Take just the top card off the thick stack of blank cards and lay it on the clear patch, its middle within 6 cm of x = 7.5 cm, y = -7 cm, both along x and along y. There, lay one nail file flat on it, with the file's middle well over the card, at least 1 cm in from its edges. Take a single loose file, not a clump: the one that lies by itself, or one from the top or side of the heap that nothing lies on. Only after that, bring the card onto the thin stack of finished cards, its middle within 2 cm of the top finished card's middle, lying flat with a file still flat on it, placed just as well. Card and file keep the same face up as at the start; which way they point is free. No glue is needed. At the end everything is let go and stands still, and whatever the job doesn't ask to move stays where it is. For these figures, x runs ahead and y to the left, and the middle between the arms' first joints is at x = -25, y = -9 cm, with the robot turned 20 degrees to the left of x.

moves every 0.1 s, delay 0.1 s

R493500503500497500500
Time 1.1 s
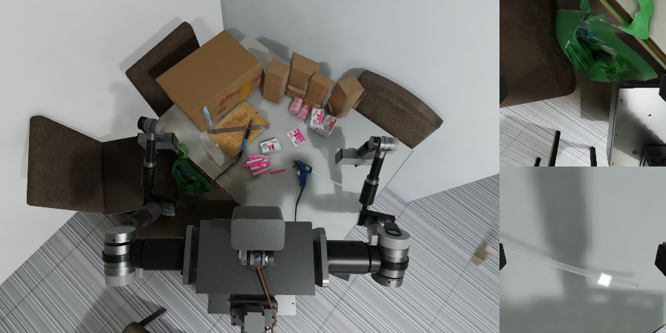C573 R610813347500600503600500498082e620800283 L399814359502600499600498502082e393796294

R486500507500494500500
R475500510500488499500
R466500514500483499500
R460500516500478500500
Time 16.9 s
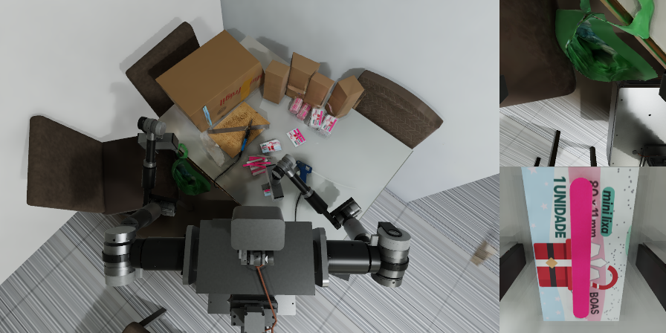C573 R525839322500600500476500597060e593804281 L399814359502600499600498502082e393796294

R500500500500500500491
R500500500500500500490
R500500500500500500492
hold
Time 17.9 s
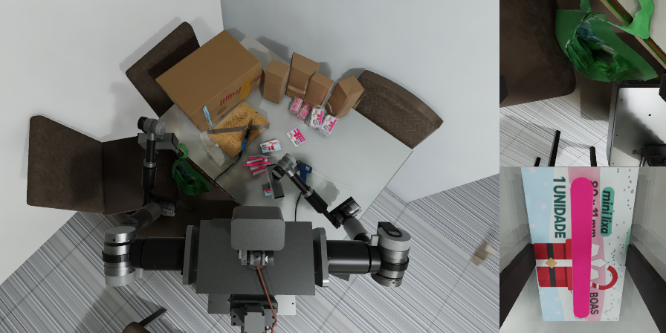C573 R526836321500600500476501597048e593803282 L399814359502600499600498502082e393796294

hold
hold
R501490501500502500505
R502480503500503500500
R507481520500507501500
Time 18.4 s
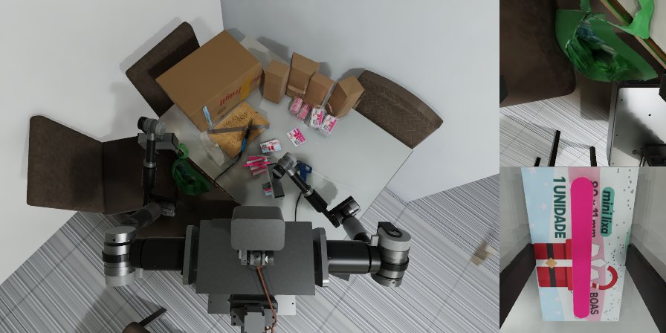C573 R526832322501600499478501598048e592802285 L399814359502600499600498502082e393796294

R514486536500511501500
R518492543501515500500
R519497544501518500500
R519499544500520500500
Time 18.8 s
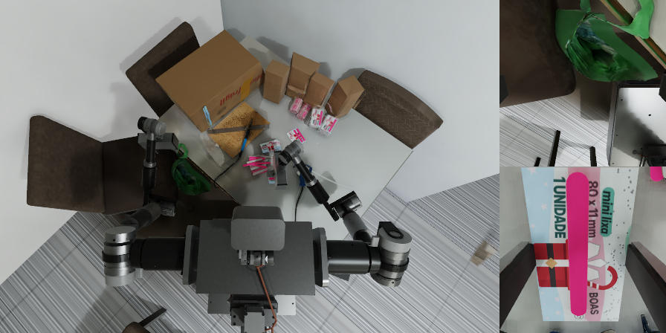C573 R532828336500600500496500600048e592799290 L399814359502600499600498502082e393796294

R519500544500521500500
R519500543500522500500
R519499544500524500500
R519499544500524500500
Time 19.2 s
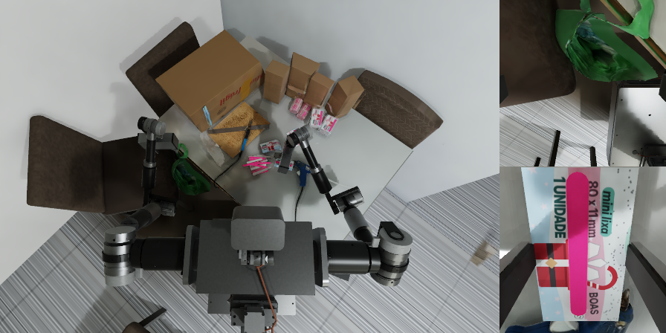C573 R541828357500600500533500594048e591795298 L399814359502600499600498502082e393796294

R519499544500524500500
R519499544500523500500
R518499544500522500500
R518500542500520500500
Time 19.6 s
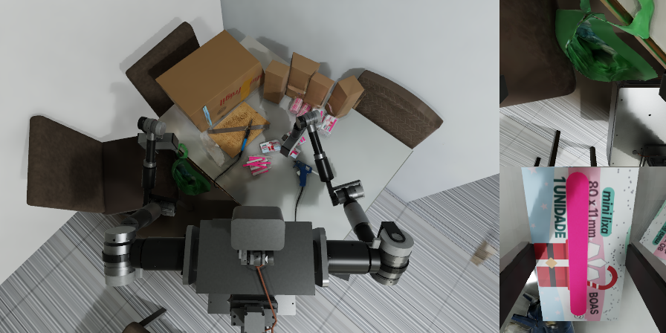C573 R549829376500600500564500577048e590789306 L399814359502600499600498502082e393796294

R518500543500519501500
R514506533500517501500
R510512524500514500500
R505515512499510500500
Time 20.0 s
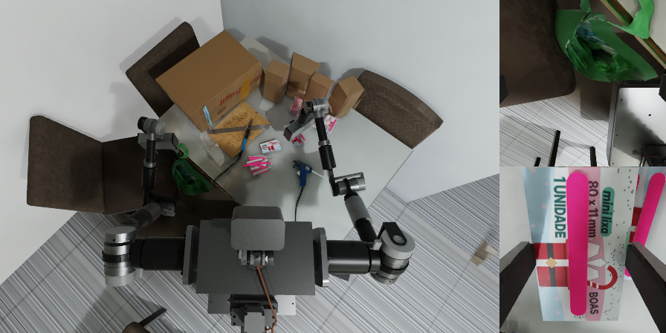C573 R555830390499600500580500560048e589783312 L399814359502600499600498502082e393796294

R501515504499507500500
R500512501500504500507
R500509500
R500507499
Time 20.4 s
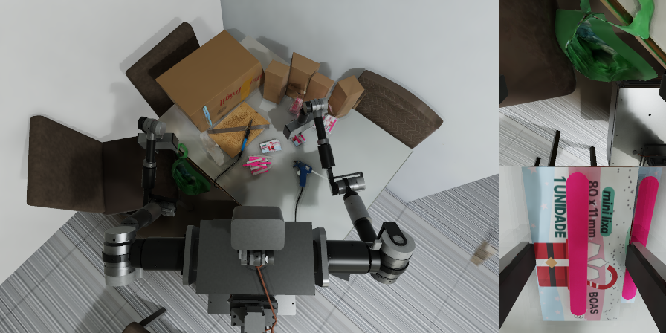C573 R556836392500600500585500552048e588783313 L399814359502600499600498502082e393796294

R500505499
R500502500
hold
hold
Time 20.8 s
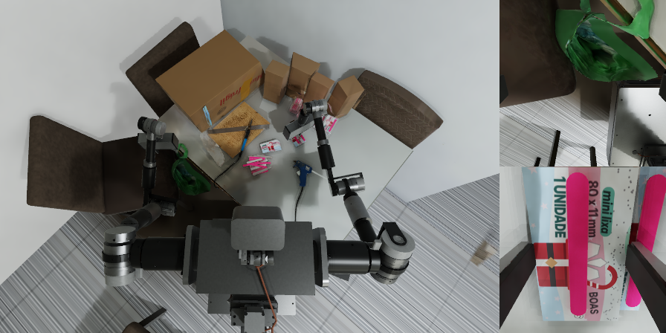C573 R556837392499600500585501552048e588783312 L399814359502600499600498502082e393796294

hold
R500500500500500500514
R500500499500500500508
hold
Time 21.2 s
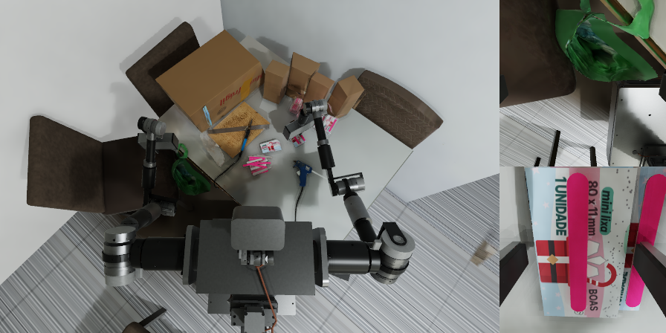C573 R556837392499600500585501552058e588783312 L399814359502600499600498502082e393796294

hold
hold
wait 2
R500487500
R500474500
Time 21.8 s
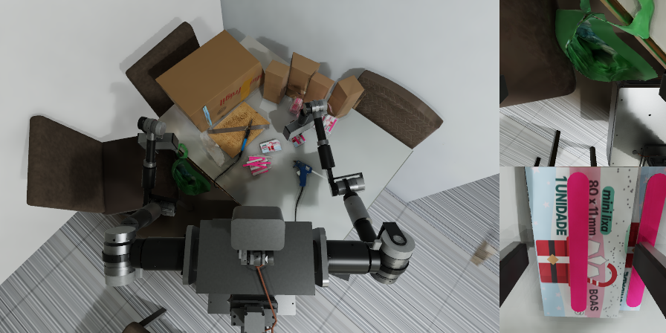C573 R556837392500600499585501552057e588783313 L399814359502600499600498502082e393796294

R500467502500500500525
R500465502500500500525
R499471502501500500506
R499481501
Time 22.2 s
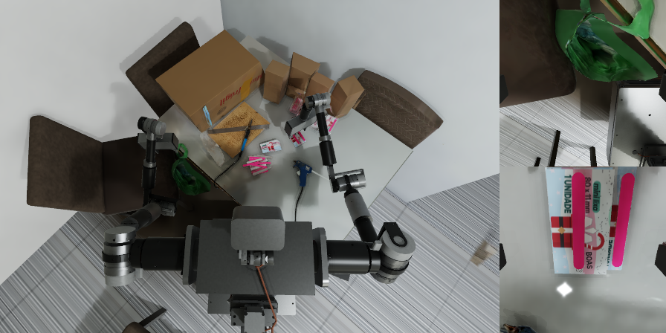C573 R556822392500600500585500552082e588780316 L399814359502600499600498502082e393796294

R500491500
R500497501
hold
hold
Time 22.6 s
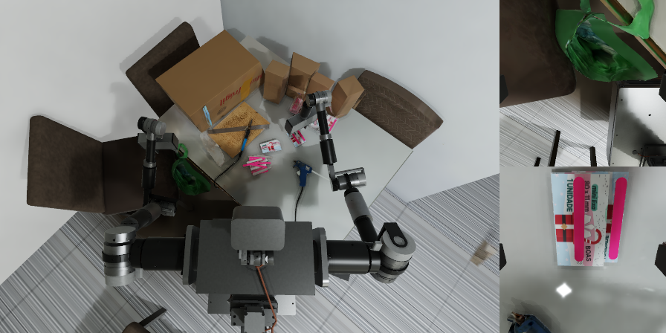C573 R556820392500600500585500552082e588779317 L399814359502600499600498502082e393796294

hold
hold
hold
hold
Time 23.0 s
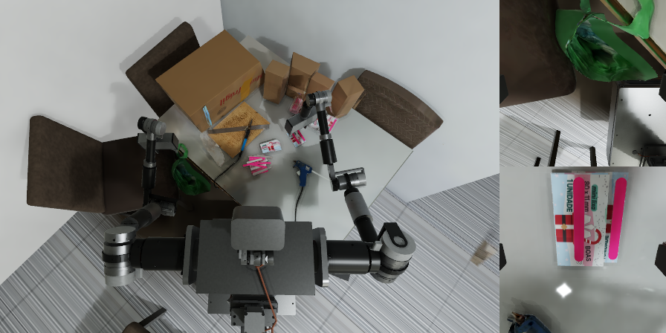C573 R556820392500600500585500552082e588779317 L399814359502600499600498502082e393796294

hold
hold
hold
hold
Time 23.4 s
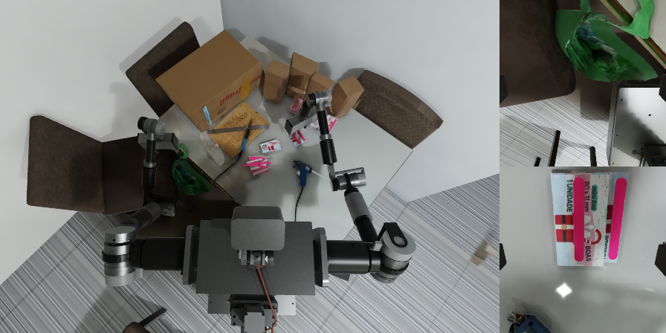C573 R556820392500600500585500552082e588779317 L399814359502600499600498502082e393796294

hold
hold
hold
hold
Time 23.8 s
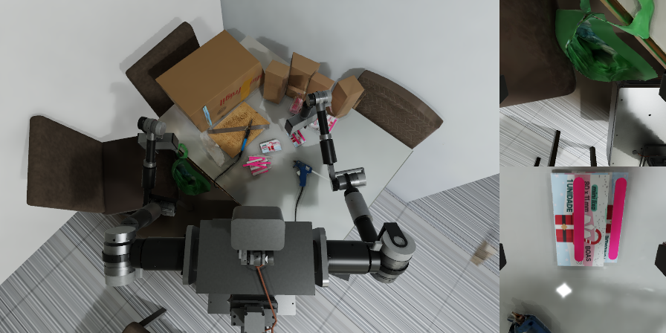C573 R556820392500600500585500552082e588779317 L399814359502600499600498502082e393796294

done
